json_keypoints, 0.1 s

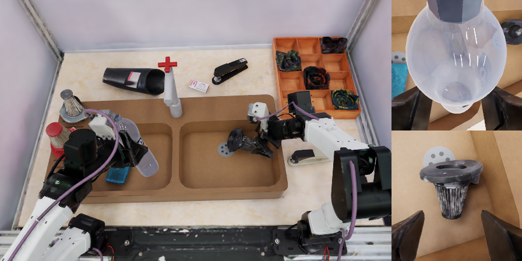R 296 -175 76, 23 75 -62, 96 -26 4, 74. L 230 178 172, 76 -46 -46, -27 -86 43, 55. Camera -167 -31 964, 49 4 -87, 0 -100 -5
{"right": {"points": [269.1, -265.4, 150.7, 250.9, -162.9, 74.8, 341.5, -187.3, 78.2]}, "left": {"points": [138.9, 233.1, 227.7, 220.0, 145.4, 188.4, 240.0, 210.6, 156.3]}}

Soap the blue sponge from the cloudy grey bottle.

{"right": {"points": [269.3, -265.4, 150.6, 250.7, -162.8, 74.6, 342.1, -187.5, 77.9]}, "left": {"points": [180.1, 218.7, 232.8, 276.0, 145.1, 204.0, 296.0, 204.5, 190.4]}}
